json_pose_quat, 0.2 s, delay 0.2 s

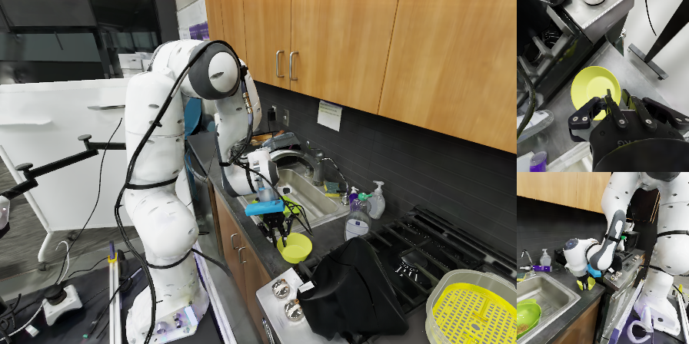R 364 58 165, -1 -44 -90, -69 65 -31, 32. Camera 3 -517 834, 39 79 -48, 88 -47 -5
{"arm": {"position": [0.364, 0.058, 0.165], "rotation": [0.089, 0.360, -0.905, 0.207], "gripper": 0.032}}

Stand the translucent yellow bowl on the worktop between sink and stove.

{"arm": {"position": [0.360, 0.079, 0.239], "rotation": [0.094, 0.361, -0.905, 0.205], "gripper": 0.053}}
